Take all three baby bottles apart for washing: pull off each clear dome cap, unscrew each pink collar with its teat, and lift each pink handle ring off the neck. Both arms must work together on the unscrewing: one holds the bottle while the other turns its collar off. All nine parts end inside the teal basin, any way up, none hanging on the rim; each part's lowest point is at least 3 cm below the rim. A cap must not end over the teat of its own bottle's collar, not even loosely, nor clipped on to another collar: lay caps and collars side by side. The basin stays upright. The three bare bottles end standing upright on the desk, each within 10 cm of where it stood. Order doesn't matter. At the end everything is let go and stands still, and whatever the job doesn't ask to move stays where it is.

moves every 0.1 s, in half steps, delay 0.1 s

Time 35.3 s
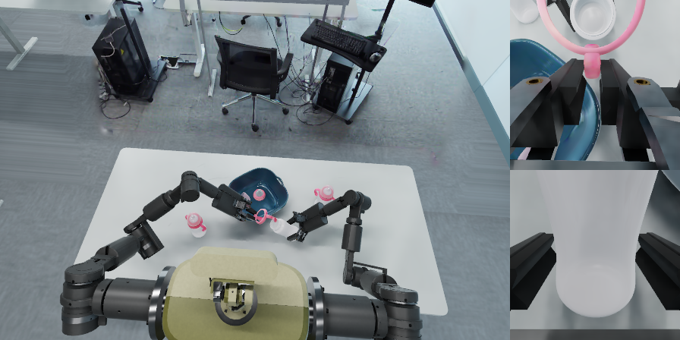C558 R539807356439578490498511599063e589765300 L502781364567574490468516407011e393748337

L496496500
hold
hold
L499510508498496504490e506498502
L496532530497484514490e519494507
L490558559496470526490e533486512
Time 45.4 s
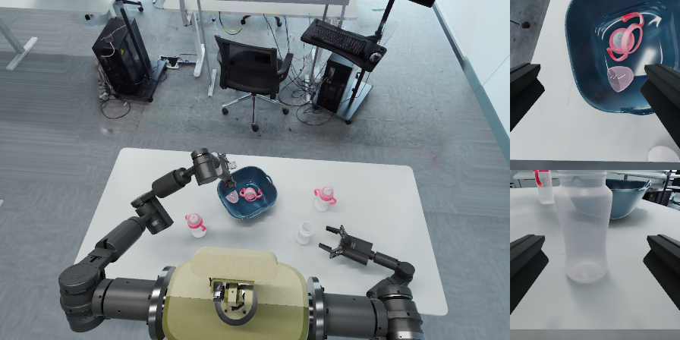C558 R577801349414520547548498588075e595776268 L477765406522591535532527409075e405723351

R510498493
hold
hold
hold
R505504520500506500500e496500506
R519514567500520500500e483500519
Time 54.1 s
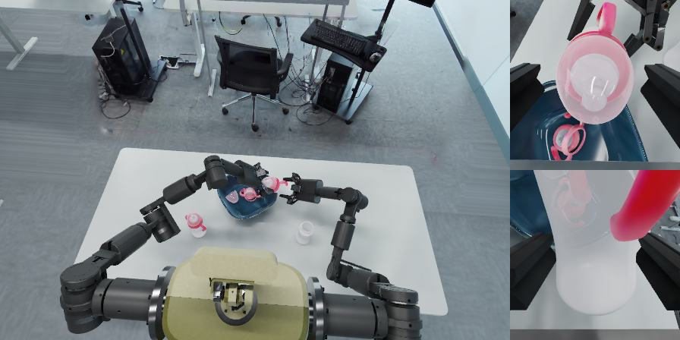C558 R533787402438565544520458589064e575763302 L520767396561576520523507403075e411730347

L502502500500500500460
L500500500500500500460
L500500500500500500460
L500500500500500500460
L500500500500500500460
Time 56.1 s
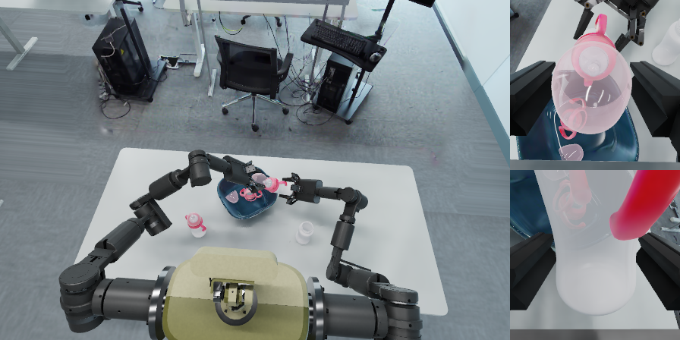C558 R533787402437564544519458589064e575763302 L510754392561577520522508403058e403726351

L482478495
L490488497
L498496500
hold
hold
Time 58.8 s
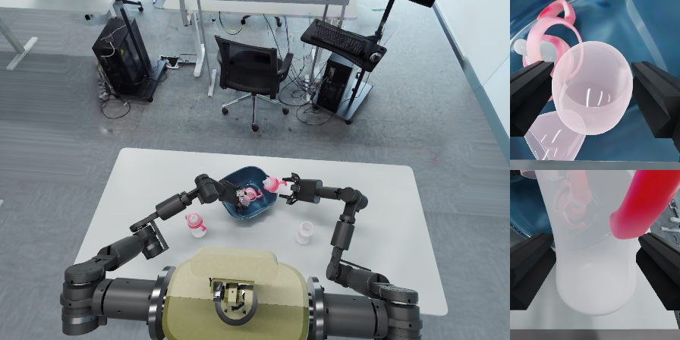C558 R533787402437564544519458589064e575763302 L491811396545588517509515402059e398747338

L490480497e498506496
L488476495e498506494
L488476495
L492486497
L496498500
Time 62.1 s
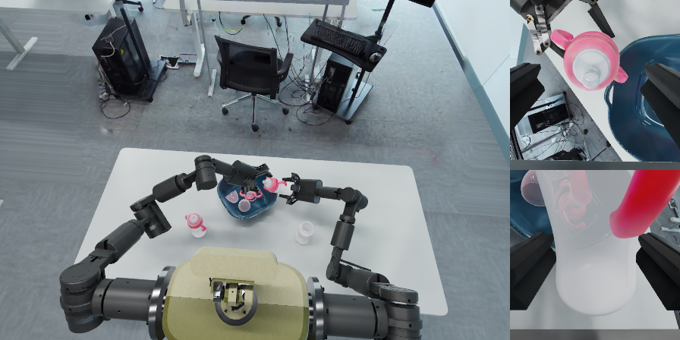C558 R533787402437564544519458589064e575763302 L514762394562576520436564456075e404728350

L518522505
L518520505
L516520505e519514489
L516520505e519516489
L516518505
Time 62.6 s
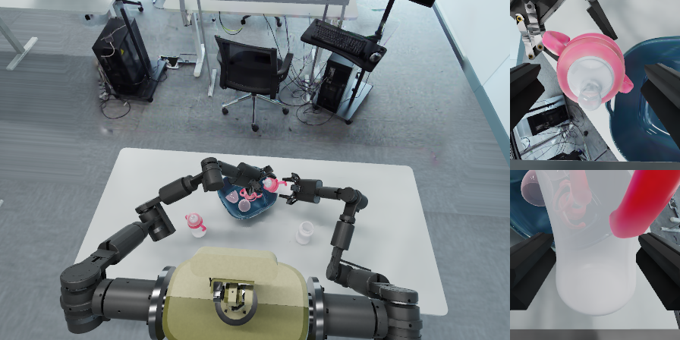C558 R533787402437564544519458589064e575763302 L518767395562576520436564457075e408730348

L510512503
L508508501
L508508501
L506504502500500500460
L502502500500500500460
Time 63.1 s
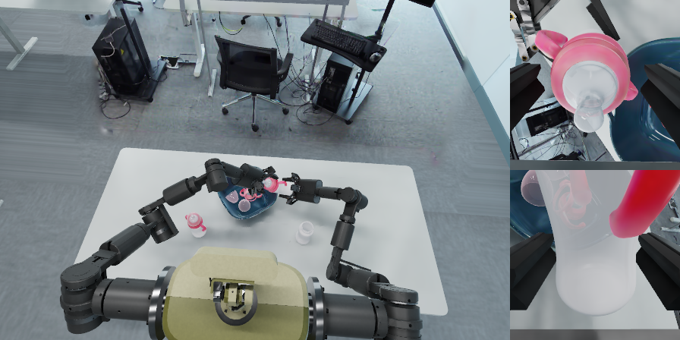C558 R533787402437564544519458589064e575763302 L521770396562576520437564456071e410731347

L500500500500500500460
L500500500500500500460
L500500500500500500460
L500500500500500500460
L500500500471464490490
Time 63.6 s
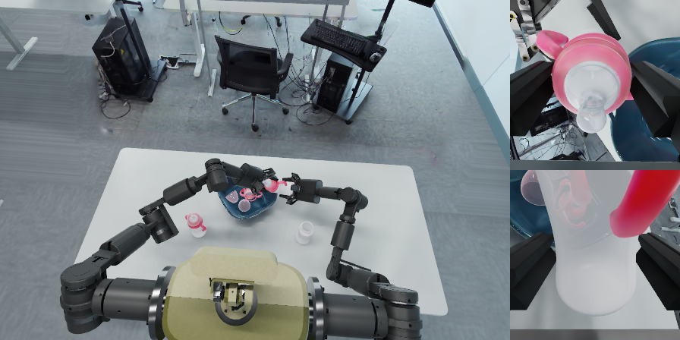C558 R533787402438565544519458589064e575763302 L521770396562576520437564456058e411732347

L500500500440428480490
L500500498430416477490
L500500498432420477490
L502500498432418477490e509508491
L502502498430418479490e504502498
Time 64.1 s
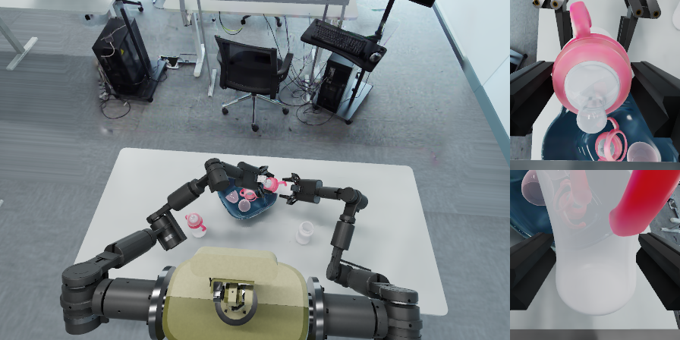C558 R533787402438565544519458589064e575763302 L521770396563575521495530405058e417737342

L498500498434422479490
L498500498432420479490
L500500498432420479490e515508487
L500498498432418479490e508504493
L494492496453442483490
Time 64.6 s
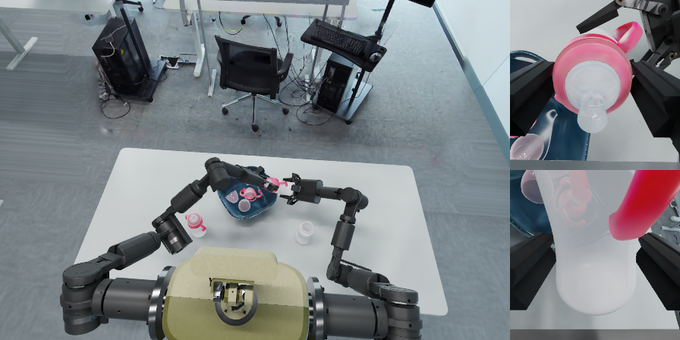C558 R534788402438565544519458589064e575763302 L521769396563575521560471426058e421739339

L488490495471466490490
L485484493475472494490e483496511
L481480493477474494490e473490518
L481480493488486497490
L482480495
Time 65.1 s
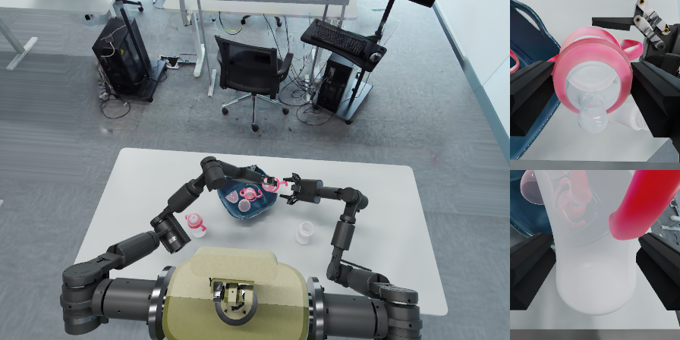C558 R533787402438565544520459589064e575763302 L518765394562576520577444469058e419739340

L490488499e473490516
L496498500e477492514
hold
hold
hold
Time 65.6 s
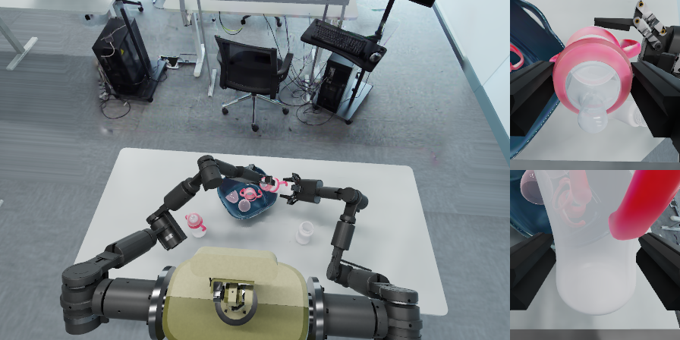C558 R533787402438565544520459589064e575763302 L516763394562576520577444470058e415737342

hold
L488500529510502501490e490502503
L457500593531502506490e473500508
L430498639543500511490e459498511
L436496615537500509490e465498511
L470498550516500505490e482500503
L493500511
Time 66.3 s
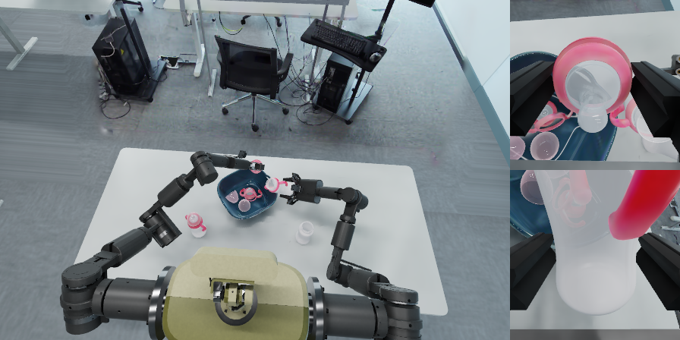C558 R533787402438565544520459589064e575763302 L504763417558572538580459457058e409737343

hold
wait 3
L498518504504502502490e497512492
L491568515515508507490e492540475
L481624517527514516490e484572449
L476660504534518522490e479588429
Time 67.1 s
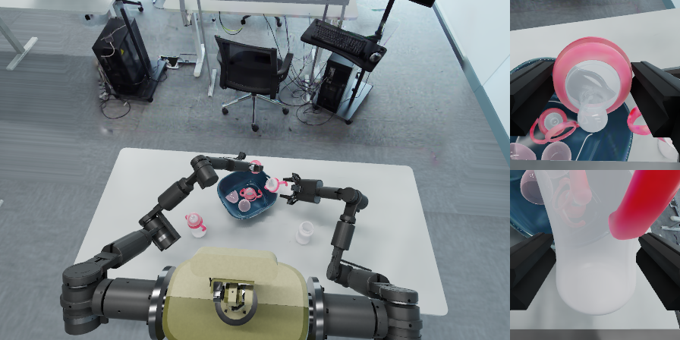C558 R533787402438565544520459589064e575763302 L504768419558571541579463451058e408740341

L475664486534524524490e478588419
L480640471530524522490e481572425
L488590473519516515490e486544449
L497536488508506505490e494518478
L500508498
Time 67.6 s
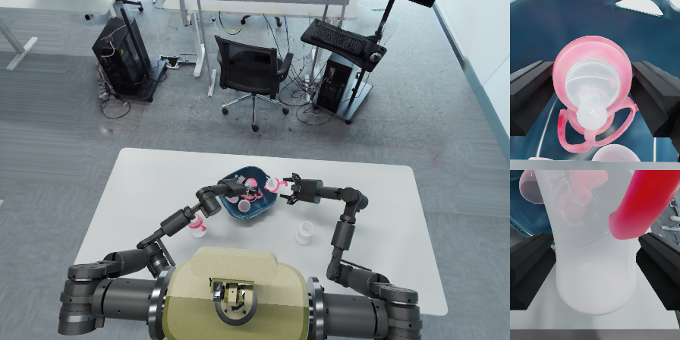C558 R533787402438565544520459589064e575763302 L499803415554568549572494431058e404759324

hold
hold
hold
L504508506500500500508
L511516511
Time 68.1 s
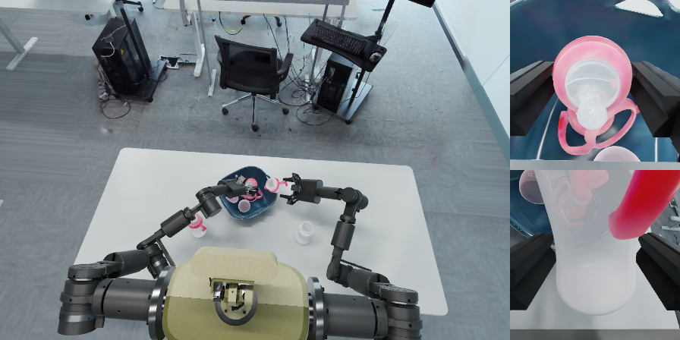C558 R533787402438565544520459589064e575763302 L499803416554567551572495431058e404760324

L515520515
L513520513e505484520
L507512508e495486520
L507512508
L511514509
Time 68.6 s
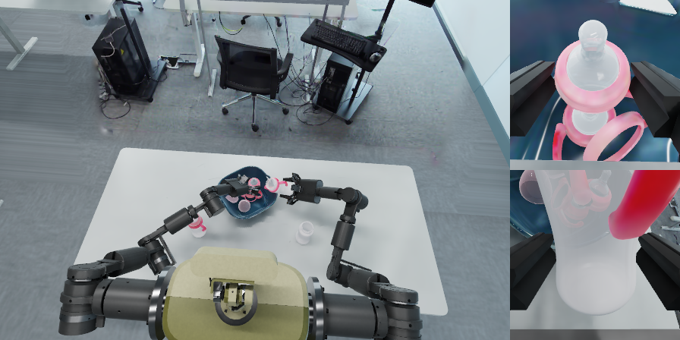C558 R533787402438565544520459589064e575763302 L502808419554568551572495431059e405757327

L509512509
L509510507e501486516
L509510507e501486518
L509508507
L505508508
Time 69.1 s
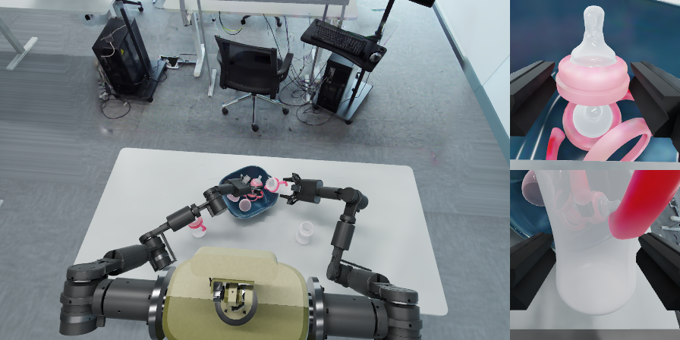C558 R533787402438565544520459589064e575763302 L505811421554568550572495430058e406755329

L502504502500500500514
L502500498500500500509
L494492494500500500507
L487484489
L487480485
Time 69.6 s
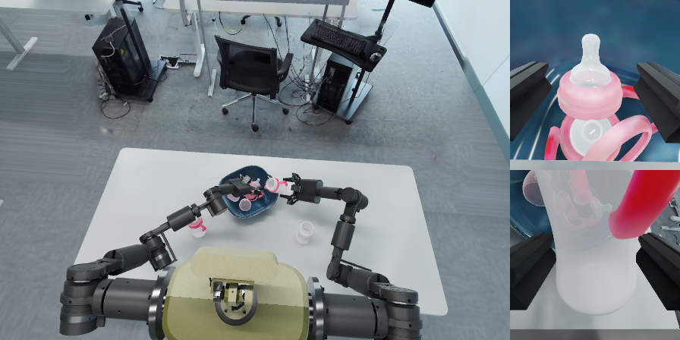C558 R533787402438565544520459589064e575763302 L505810420554568550572495430066e406755329

L483482485
L489490493
hold
hold
hold
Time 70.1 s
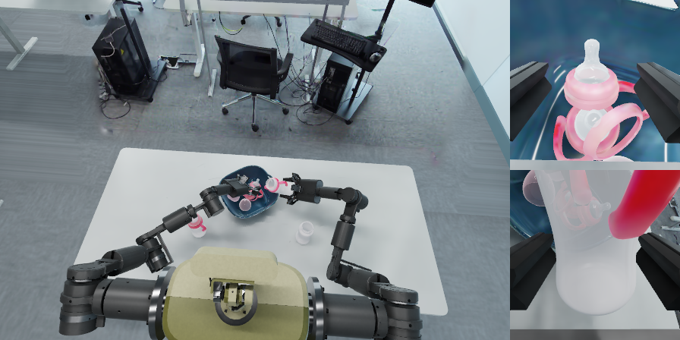C558 R533787402438565544520459589064e575763302 L502807419554568550572495431066e403756329

hold
L500494500500502502500e500496504
L498474498500508504500e497488512
L500446494503516508500e494480523
L501420486505524510500e492472531
L502402474505532512500e489466535
L501394458507540512500e487460539
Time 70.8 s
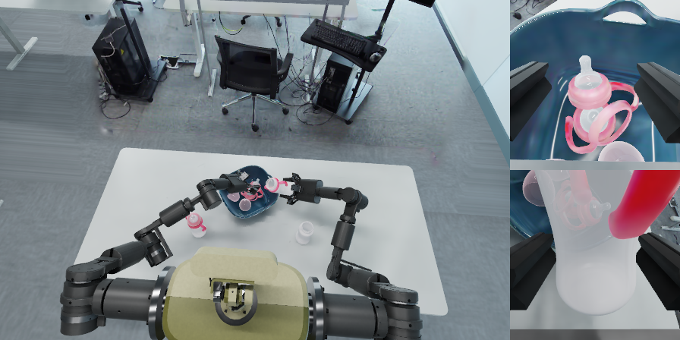C558 R533787402438565544520459589064e575763302 L502796415555571544561502420066e402752333

L502390442511548513500e485458537
L497394430513550513500e485456537
L493400426513550513500e486458533
L489420429513546513500e490462527
L490440443513536509500e489472519
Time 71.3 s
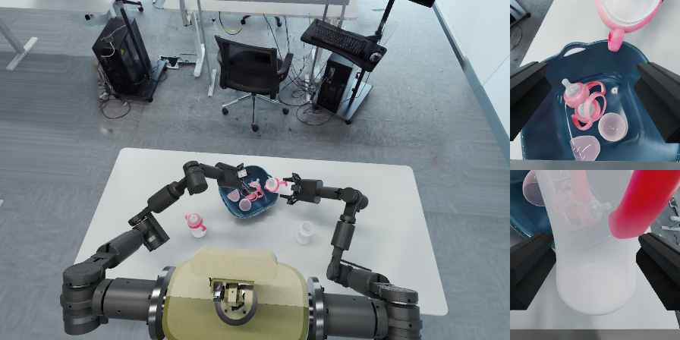C558 R533787402438565544520459589064e575763302 L501771400561574527523515404066e398742342

L491466465506522506500e493484511
L495486488502508502500e496494504
L498496498
hold
hold
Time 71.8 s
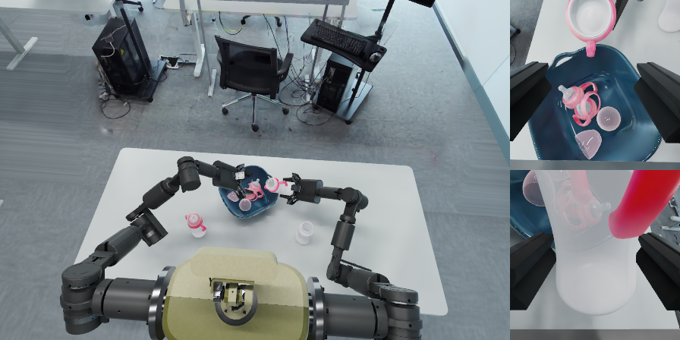C558 R533787402438565544520459589064e575763302 L500762392562576520505521402066e397738345

hold
L508508505500502500468
L517514509498502502468
L519518511498502502476
L519516511
L517518509498502502506
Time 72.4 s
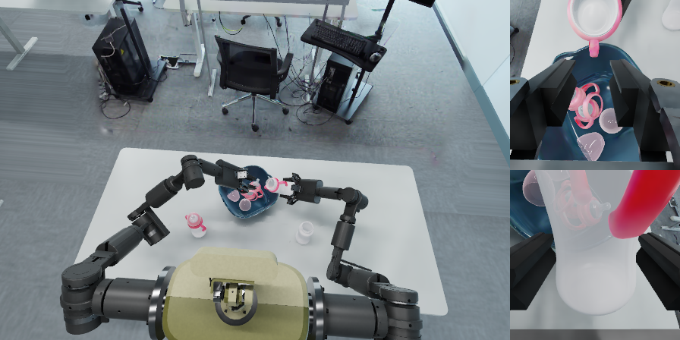C558 R533787402438565544520459589064e575763302 L501765395562576519504521402028e399737345

L519518507
L519518507
L519520507
L517520507e500492504
L518520505e498492506
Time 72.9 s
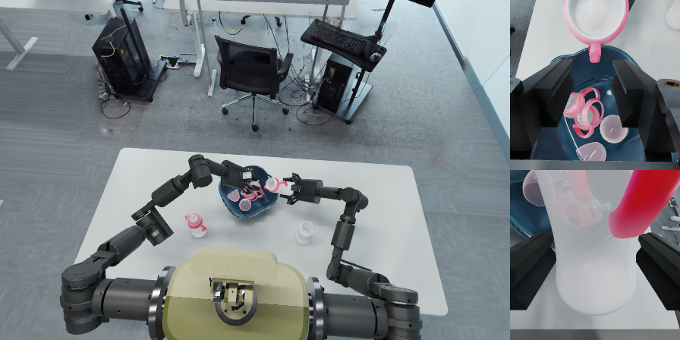C558 R533787402438565544520459589064e575763302 L506770397561577518503520402032e403736345

L518520505
L516520505
L516520505
L516520505
L516520505
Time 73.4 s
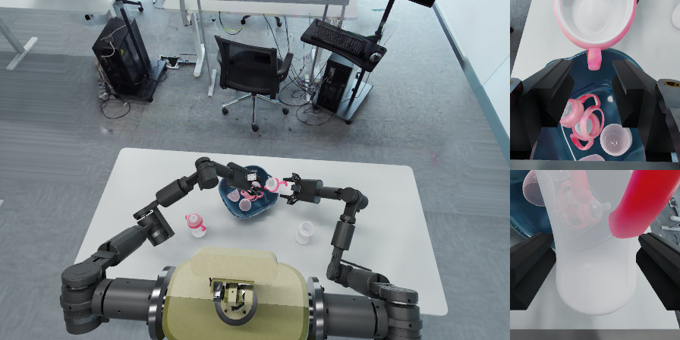C558 R533787402438565544520459589064e575763302 L511776398561577518503520402032e404736345

L518520505
L514516503
L510512501
L504506502500502500467e496494504
L500502500500502500467e494492506
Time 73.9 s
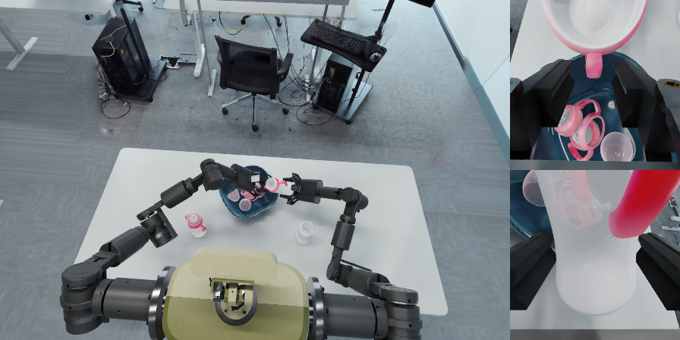C558 R533787402438565544520459589064e575763302 L514780399561577517503520402028e407736345

L500498500500500500477
L500498502500500500490
L500500500500500500490
L500500500500500500490
L494490498
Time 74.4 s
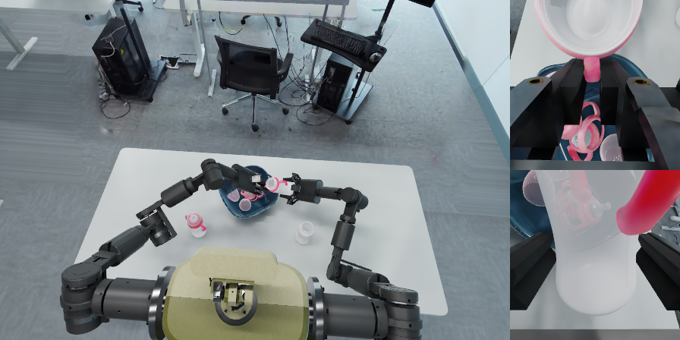C558 R533787402438565544520459589064e575763302 L515780398562577517502520402011e407735345

L486480497
L482478495
L482480495
L484478495
L482478495
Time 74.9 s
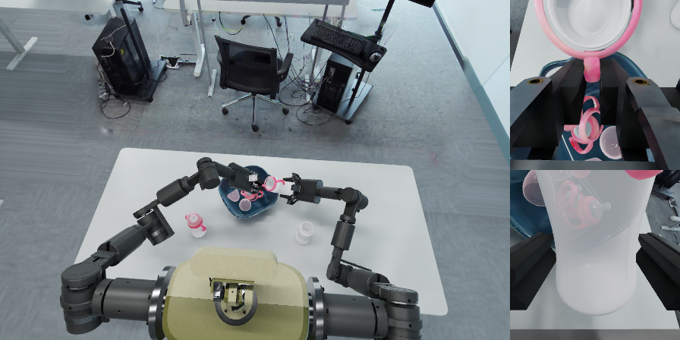C558 R533787402438565544520459589064e575763302 L511776397561577517502520402011e404735346

L482478495
L482480495
L484478495
L484478495
L482478495
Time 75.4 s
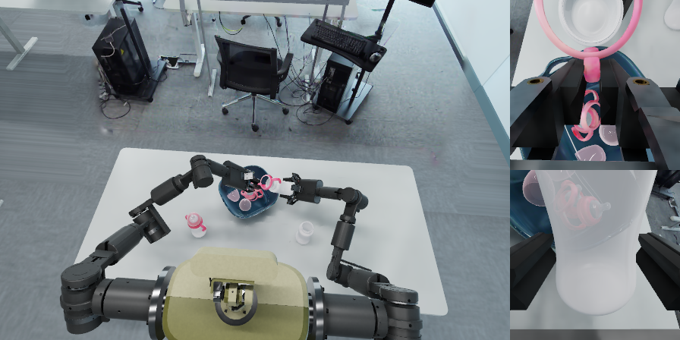C558 R533787402438565544520459589064e575763302 L507770396561577517502520402011e400734347

L482478497
L482478497
L484478495
L484478495
L482478495
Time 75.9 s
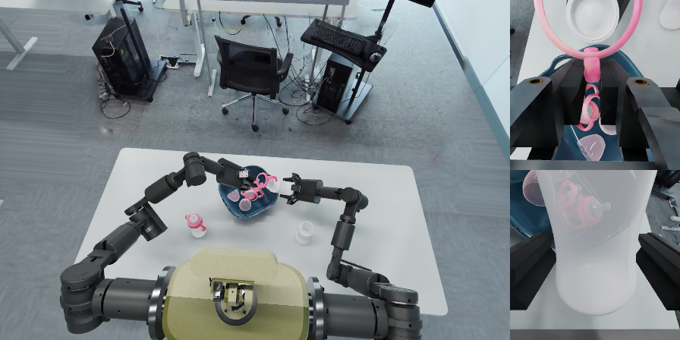C558 R533787402438565544520459589064e575763302 L502765395561577517502520402011e397732348

L488488497
L498496498
hold
hold
L468498524496498504490e490486507
L412482561490500507490e473460518
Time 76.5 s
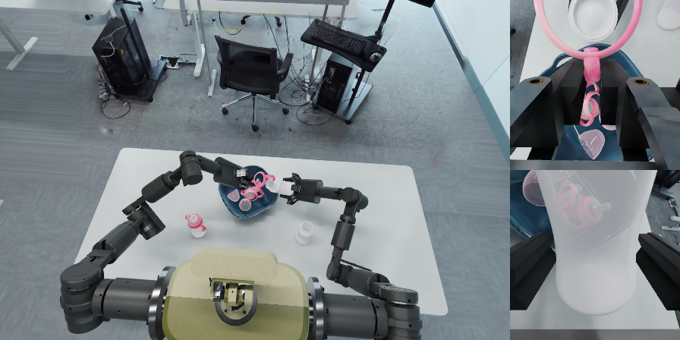C558 R533787402438565544520459589064e575763302 L499762395561578516502519402011e395731349

L404470563490500505490e467454518
L452478530e483476509
L490494505
hold
hold
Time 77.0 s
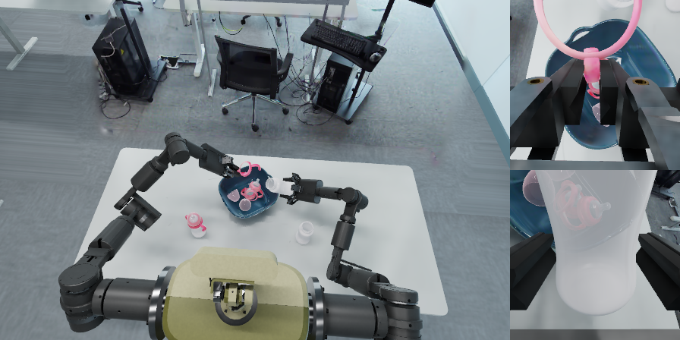C558 R533787402438565544520459589064e575763302 L485759405558580514502515401011e391724351

hold
L499552520504502506490e506514496
L491670563520508523490e519544483
L471758574533516540490e528564470
L467716545527518536490e524556472
L483596515511510515490e511526487
L500516504
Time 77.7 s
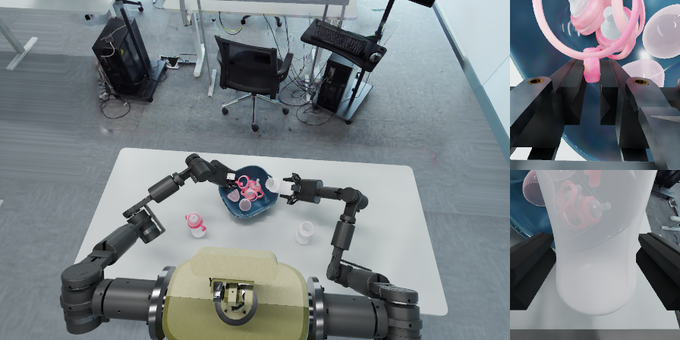C558 R533787402438565544520459589064e575763302 L480800415541588522487530406011e395735347

hold
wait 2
L504510504500500500508
L508520505
L508514503
L506512504
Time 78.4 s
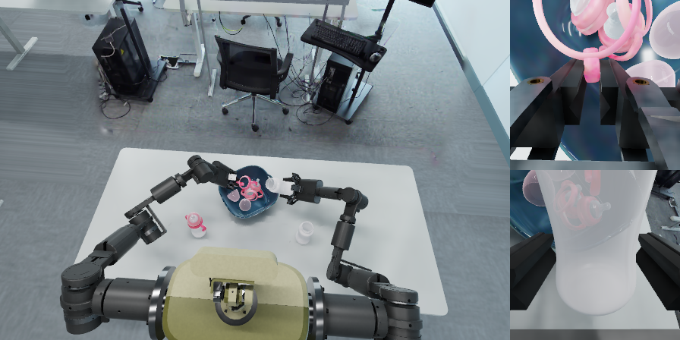C558 R533787402438565544520459589064e575763302 L481803417542588523485532406011e397735346

L508516503
L508516503
L508514503
L506514504
L506512504
